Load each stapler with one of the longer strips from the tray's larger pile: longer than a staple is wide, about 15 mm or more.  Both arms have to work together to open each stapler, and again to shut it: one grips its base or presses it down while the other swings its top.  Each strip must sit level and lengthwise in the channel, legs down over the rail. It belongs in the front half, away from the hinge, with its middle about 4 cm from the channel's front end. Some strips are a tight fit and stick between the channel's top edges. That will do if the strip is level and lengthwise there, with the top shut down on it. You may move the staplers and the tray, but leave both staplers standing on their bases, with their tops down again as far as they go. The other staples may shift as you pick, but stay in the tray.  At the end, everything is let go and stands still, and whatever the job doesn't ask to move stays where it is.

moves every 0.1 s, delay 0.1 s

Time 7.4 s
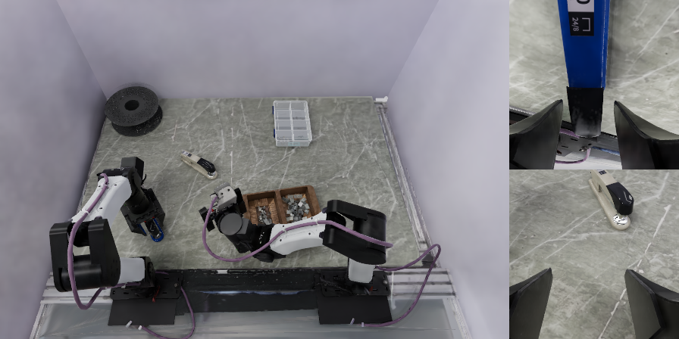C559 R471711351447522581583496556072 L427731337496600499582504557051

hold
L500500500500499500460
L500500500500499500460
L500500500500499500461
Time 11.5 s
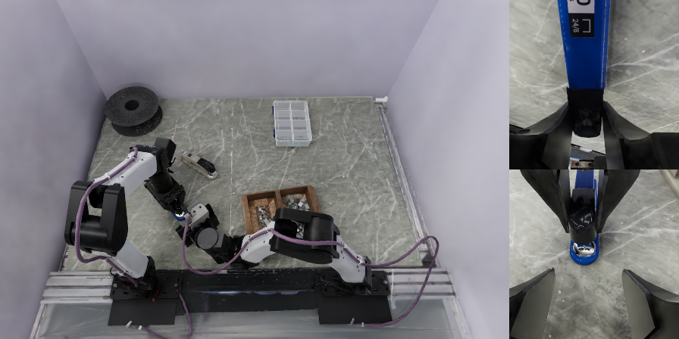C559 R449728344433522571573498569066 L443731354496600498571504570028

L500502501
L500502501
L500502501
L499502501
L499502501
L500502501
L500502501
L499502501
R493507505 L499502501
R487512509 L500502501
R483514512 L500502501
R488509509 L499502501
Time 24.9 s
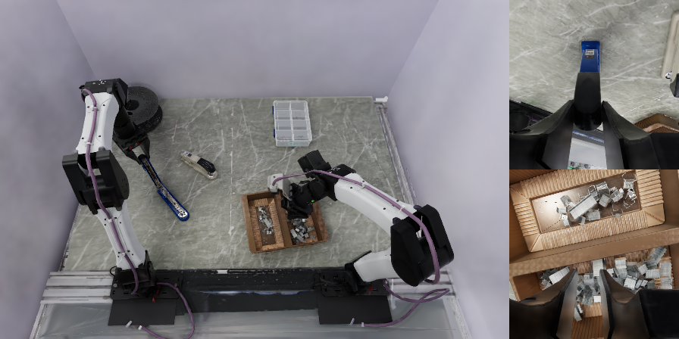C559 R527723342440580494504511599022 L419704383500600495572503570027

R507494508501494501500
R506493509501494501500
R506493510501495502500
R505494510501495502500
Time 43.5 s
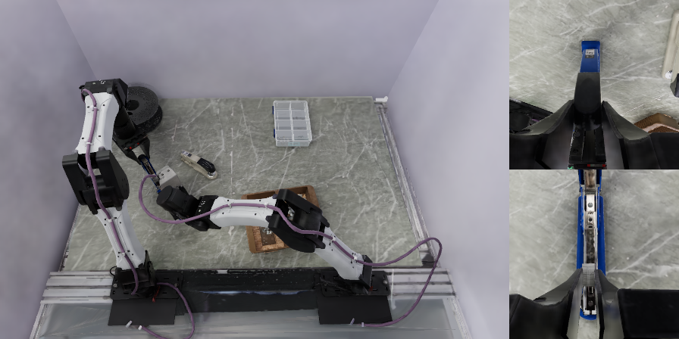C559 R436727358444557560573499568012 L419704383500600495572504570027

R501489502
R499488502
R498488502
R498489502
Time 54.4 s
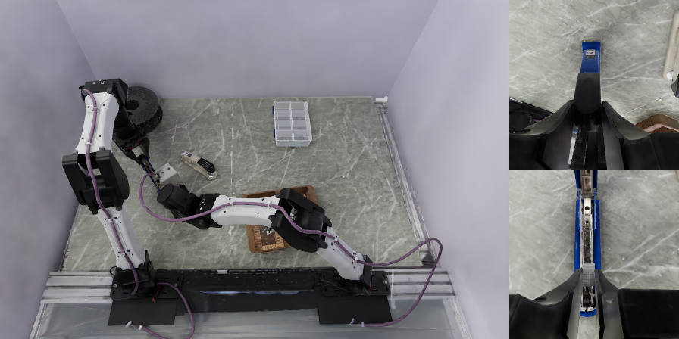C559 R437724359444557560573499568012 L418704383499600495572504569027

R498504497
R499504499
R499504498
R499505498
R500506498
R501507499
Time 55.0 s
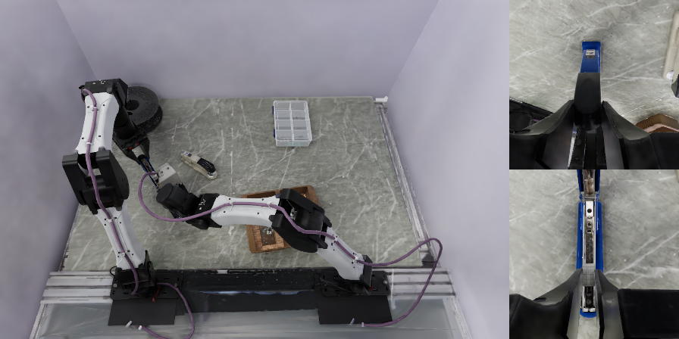C559 R436723358443556560573500569012 L418704383499600495572504569027

R502507501
R502507501
R502507501
R502506501
R502505501
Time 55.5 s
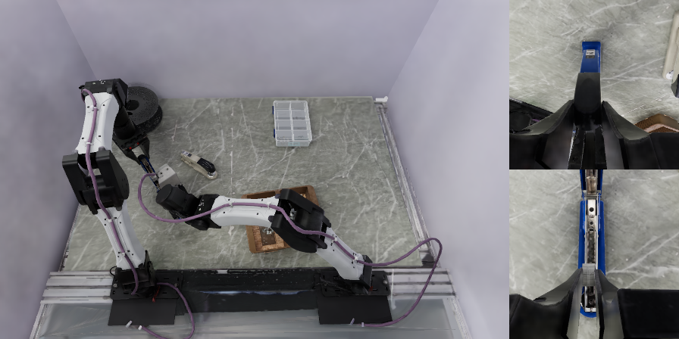C559 R436724358443556560573499569012 L418704383499600495572504570027

R502502501
hold
hold
R502501501
R503502502
R502501502
R502501501
R502502500
R502501500
R502502500
R502502500
R502502500
R501502500
R502502500
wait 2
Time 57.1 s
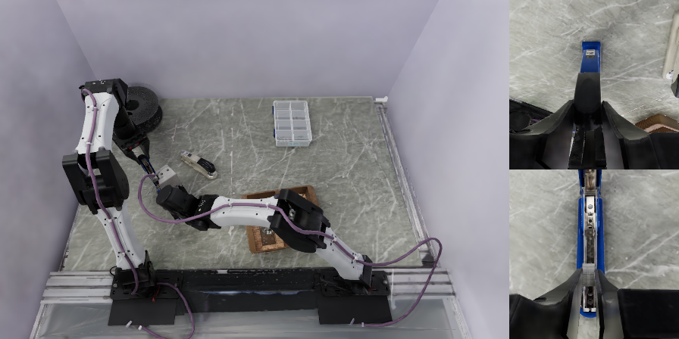C559 R436726358444557560573499569012 L418704383499600495572504570027

R499498501
R498496501
R498496501
R498499501
R498501501
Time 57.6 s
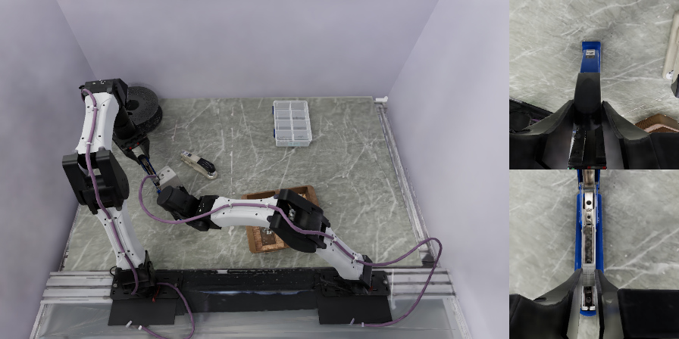C559 R437726358445557560573498569012 L418704383499600495572504570027

R499505501
R500508501
R501509500
R501508500
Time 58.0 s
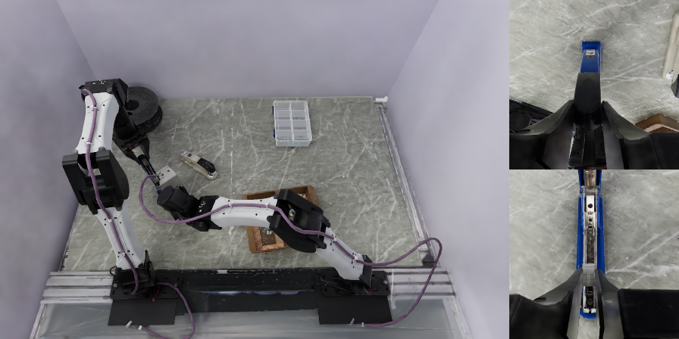C559 R436726358444556560573499569012 L418704383499600495572504570027

R500507500
R501507500
R501507500
R501507500
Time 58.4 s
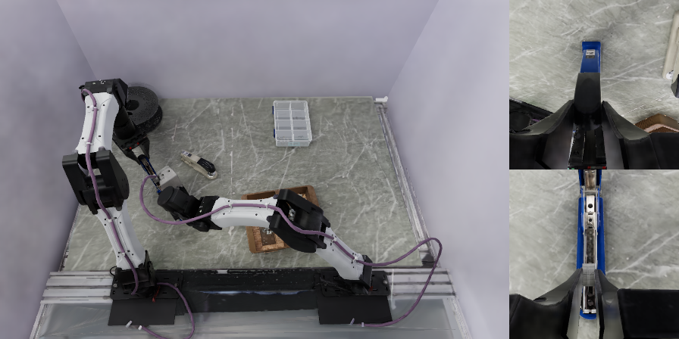C559 R436726358443556561573499569012 L418704383499600495572504570027

R501507500
R501506500
R501505500
R501505500
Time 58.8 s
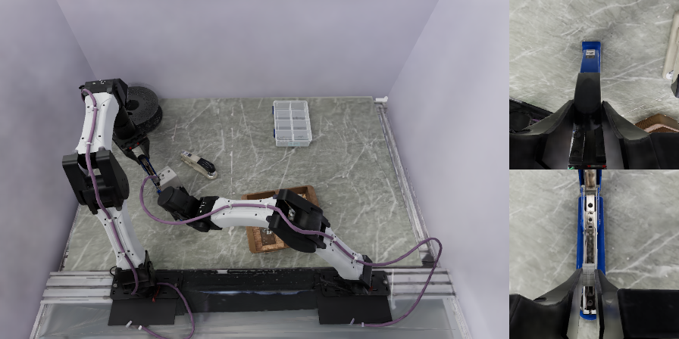C559 R436727358443556561573499569012 L418704383499600495572504570027

R501505500
R501505500
R502505500
R502505500
R502505500
R502504500
R502504499
R502504500
R502501499
R502497500
R502493500
R503488501
R503489501
R502489501
R503489501
R503489501
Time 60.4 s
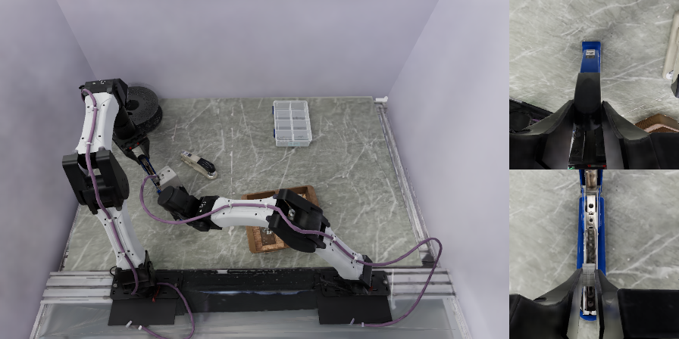C559 R436727358443556560572500569012 L418704383499600495572504570027

R503489501
R503489501
R502489501
R502489500
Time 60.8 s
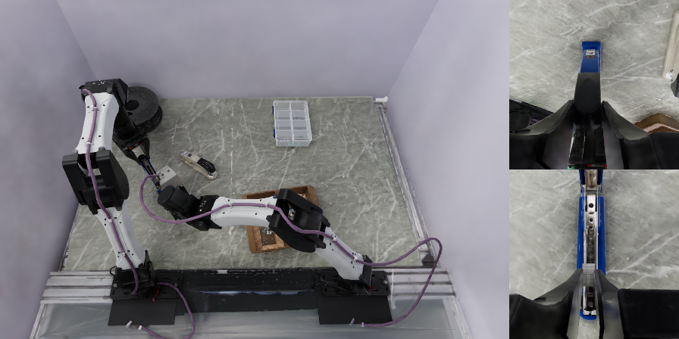C559 R436727358444557559572499569012 L418704383500600495572504570027

R500489501
R498488501
R498488501
R498489501501501503490
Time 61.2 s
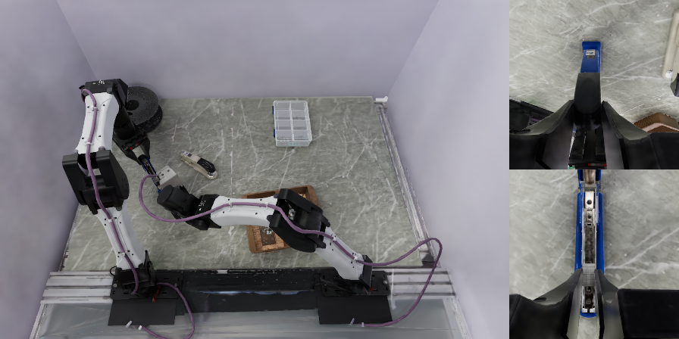C559 R437727358445559559572498569012 L419704383500600495572504570027

R498489501501501503490
R498489501501501503490
R498489501501501503490
R497489501501501503490
R497490502502501503490
R496491502501500503490
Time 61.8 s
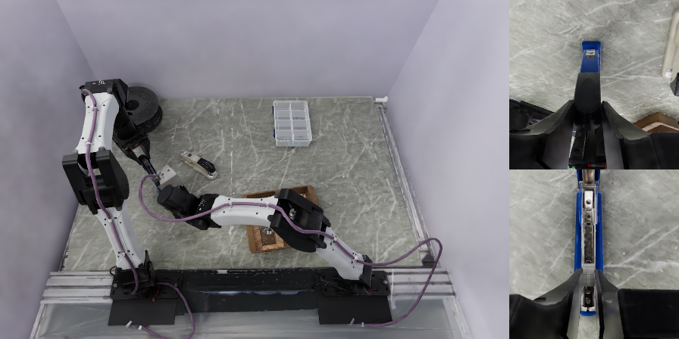C559 R438727358445559559572498569012 L419704383500600495571503570027

R496494501501500503490
R495497500
R496498500
R496498500
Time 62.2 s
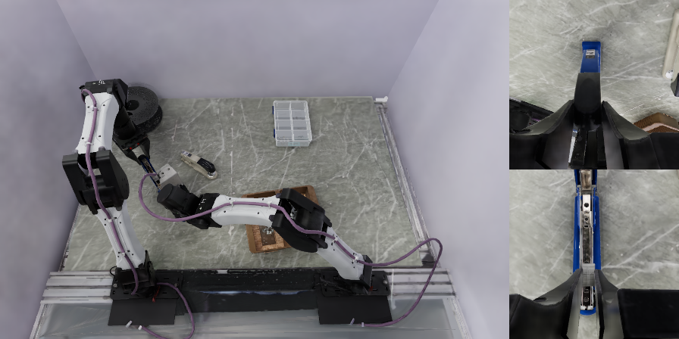C559 R438725358445558560573498569012 L419704383500600495571504570027

R495500498
R495502496500498501490
R496503496
R496504496
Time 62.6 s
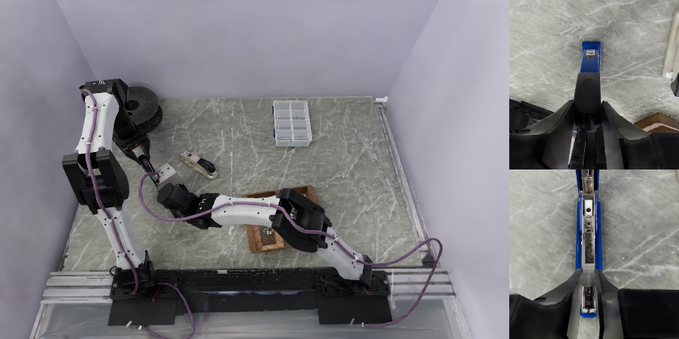C559 R437724359444557560573499569012 L419704383500600495571504570027

R497505495
R498505495
R498505495
R498505495
R498506495
R498505496
R499505497
R499505498
R499505498
R500505499
R500505499
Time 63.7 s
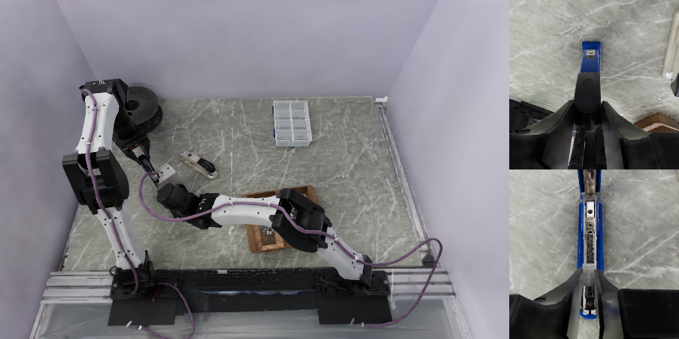C559 R436724358443556560572499569012 L419704383500600495571504570027

R500505499
R500505500
R500504500
R500504500
R500504500
R500504500
R500504500
R500502500
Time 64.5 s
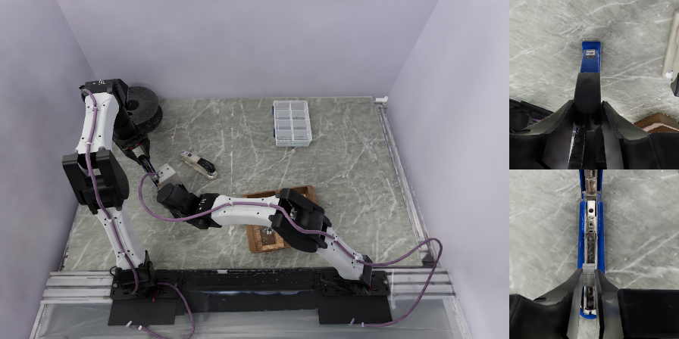C559 R436725358443557560572499569012 L419704383500600495571504570027

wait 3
R501500501
R502501502
R502502502
R502501502
R502502501
R502502501
R502502501
R502502500
R502502500
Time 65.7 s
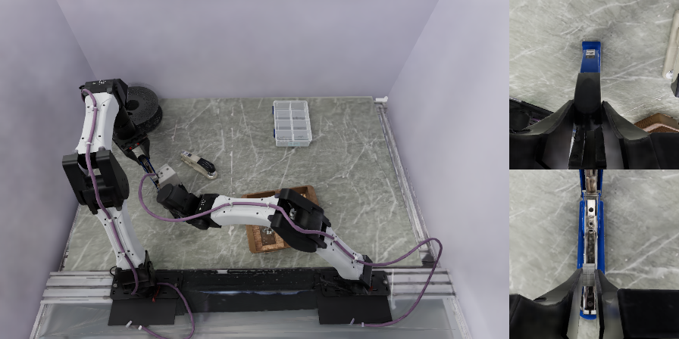C559 R436725358443557559572499570012 L418704383500600495571504570027

R502503499
R502503500
R503503499
R503503499
R503503499
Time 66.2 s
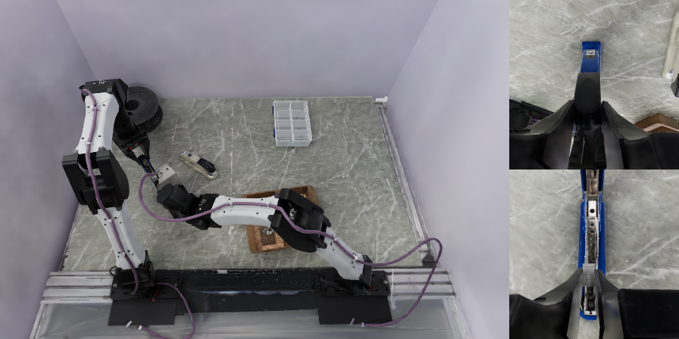C559 R436725358443557559572499570012 L418704383500600495571504570027

hold
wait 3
R501499500
R502500500
R502501500
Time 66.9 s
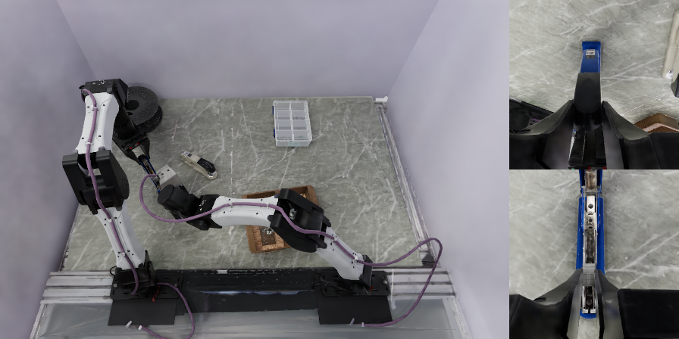C559 R436726358443557559572499570012 L418704383500600495571504570027

R501500500
R500498501
R500498501
R500498501
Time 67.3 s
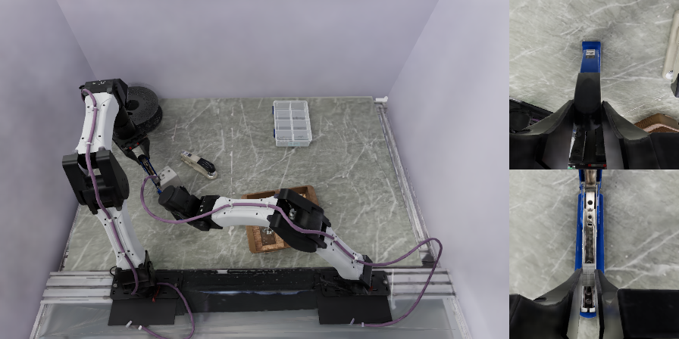C559 R437727358443557559571499570012 L418704383500600495571504570027

R500497501
R500497501
R500498501
R500497501
R500497501
R500498501
R500498501
R500498501
R500498501
R500498501
R500499500
R501501501
R500503501
R499504502
R499504502
R499504502
R500504502
R500504502
R500504501
R501505501
R501505501
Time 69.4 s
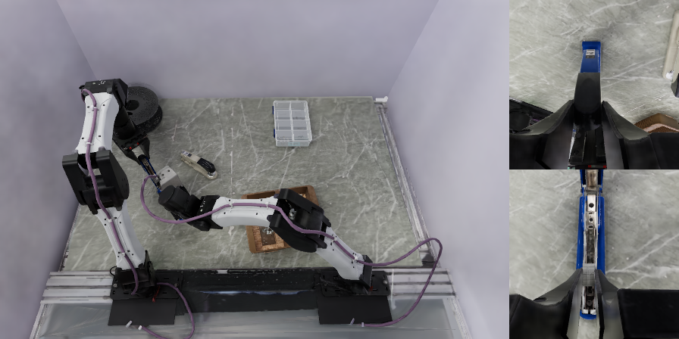C559 R436727358442556559571499570012 L418704383499600495572504570027

R502506501
R501505501
R501505501
R501505501
R501504500
R501504500
R502504500
R503504500
R503504499
R504504499
R504504499
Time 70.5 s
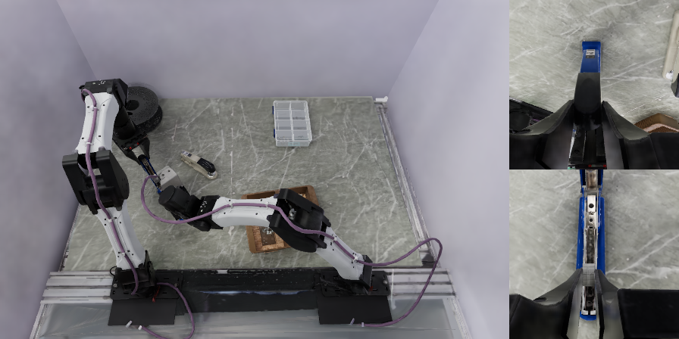C559 R436727358442556559571500570012 L418704383499600495572504570027

R504504499
R505504499
R505504499
R505504498
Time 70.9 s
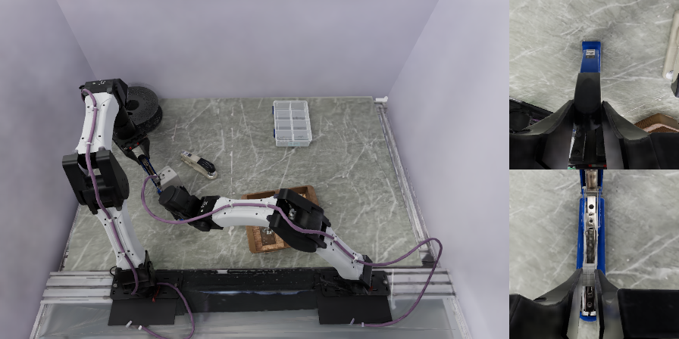C559 R436727358442555560572500570012 L418704383499600495572504570027

R505504498
R505504498
R505504498
R505504498
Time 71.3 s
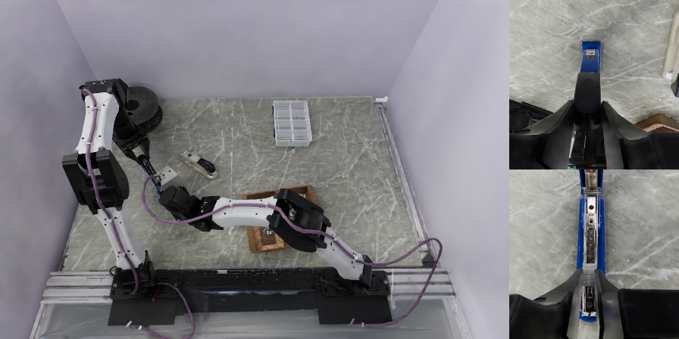C559 R436727358442555560572500570012 L418704383499600495572504570027

R505504498
R505504498
R504504498
R504504498
R504503498
R503502498
R503502499
R502502499
R502502499
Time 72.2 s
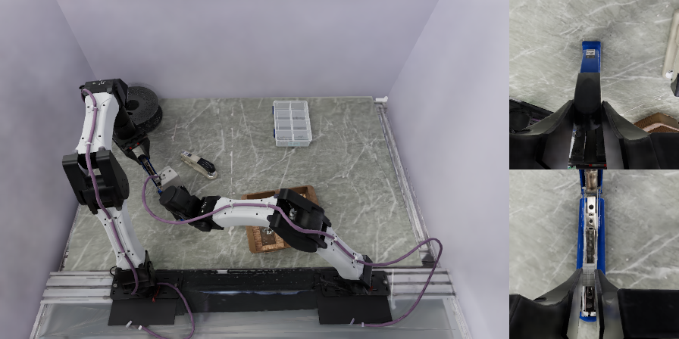C559 R436727358442555560572500570012 L419704383500600495572504570027

R501502499
R501502499
R501502499
R501502499
hold
R500502499
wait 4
R500496500500500501490
R500491500
R501490500
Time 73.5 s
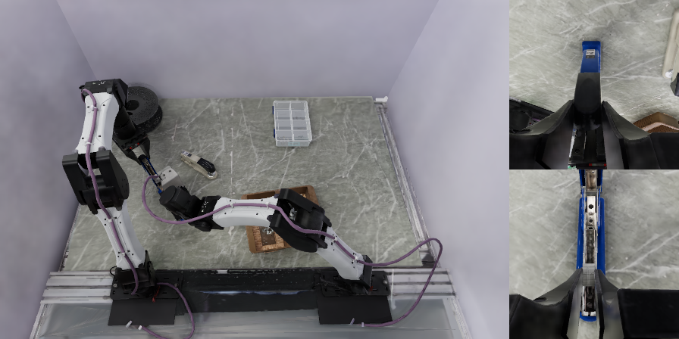C559 R437727358442556560572500570012 L419704383500600495572504570027

R501489500501500502490
R499488500501500503490
R498488501501500504490
R496488502502500504490 L498500500
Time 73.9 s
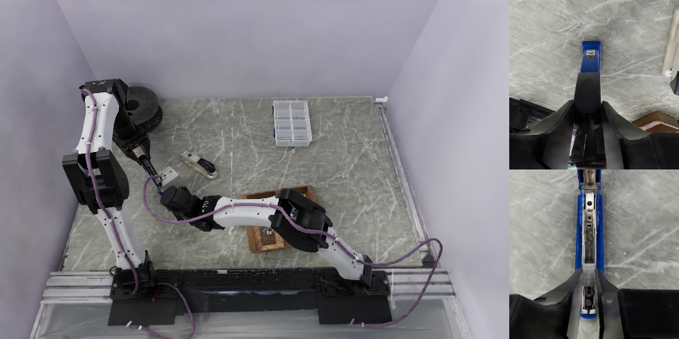C559 R438727358443557559571499570012 L419704383501600494571504570027

R496488502502500504490 L497500501
R496488502502501504490 L498500501
R496488502502501504490 L498500501
R496488502502501504490 L498500501
R496489502501501503490 L498500501
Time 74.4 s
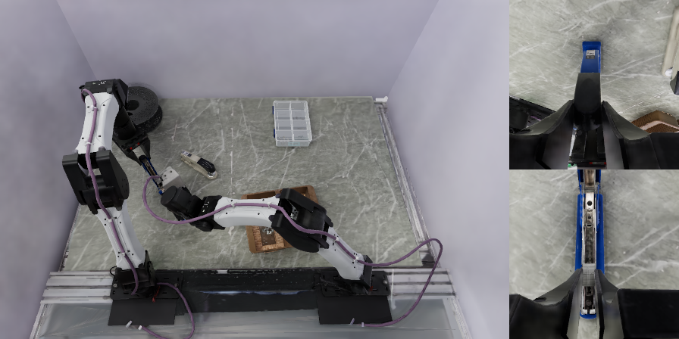C559 R438727357443557559571499570012 L419704382501600494571503570027

R496490502501501503490 L498500501
R496490502501500503490 L498500501
R496490502501500503490 L498500501
R496491502501500503490 L498500501
R496491502501500503490 L498500501
R496491502501500503490 L498500501
R496491502 L498500501
R496491502 L498500501
R496491502 L498500501
R496491502 L498500501
R497492502 L498500501
R497492502 L498500501
R497493501 L498500500
